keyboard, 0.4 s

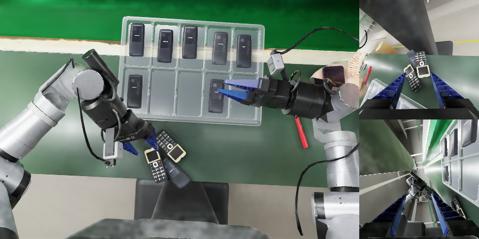R 112 658 119, -97 -3 25, -6 99 -14, 69. L -99 773 -50, 44 62 -65, -89 42 -20, 69. Camera 854, 0 100 5, 100 0 0

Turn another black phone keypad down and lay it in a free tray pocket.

L> d5 f1 s7 k6 q6 j2
